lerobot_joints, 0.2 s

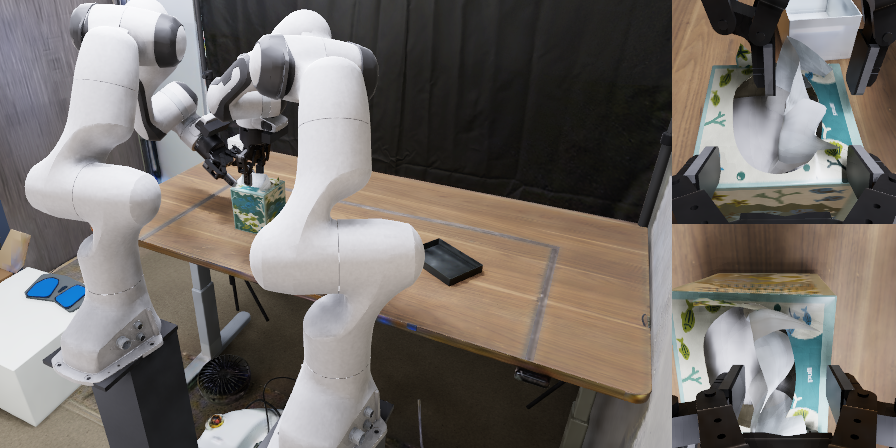R joints 29 35 19 -90 -9 127 94, 509 251 165, 2 9 -100, -100 -1 -2, 49. L joints 11 29 16 -110 -53 96 100, 531 308 141, -3 -82 -58, -100 3 2, 74. Camera -606 -544 764, 79 38 -48, 44 -90 0
{"right_j1.pos": 28.5, "right_j2.pos": 34.8, "right_j3.pos": 18.7, "right_j4.pos": -89.9, "right_j5.pos": -9.4, "right_j6.pos": 127.0, "right_j7.pos": 93.5, "right_grip.pos": 57, "left_j1.pos": 11.0, "left_j2.pos": 28.9, "left_j3.pos": 16.1, "left_j4.pos": -110.1, "left_j5.pos": -53.4, "left_j6.pos": 95.7, "left_j7.pos": 100.3, "left_grip.pos": 88}

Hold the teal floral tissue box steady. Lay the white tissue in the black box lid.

{"right_j1.pos": 29.1, "right_j2.pos": 36.4, "right_j3.pos": 18.1, "right_j4.pos": -88.8, "right_j5.pos": -10.3, "right_j6.pos": 128.8, "right_j7.pos": 94.3, "right_grip.pos": 9, "left_j1.pos": 10.5, "left_j2.pos": 28.6, "left_j3.pos": 15.9, "left_j4.pos": -111.8, "left_j5.pos": -55.0, "left_j6.pos": 98.3, "left_j7.pos": 100.9, "left_grip.pos": 87}
